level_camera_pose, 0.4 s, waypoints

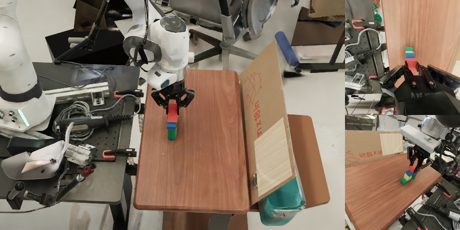R 0 987 855, 0 100 0, 100 0 -6, 31. Camera 1080, 0 76 65, 100 0 0
R500747464500600500600500494031

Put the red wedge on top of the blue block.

R500747464500600499600500494000
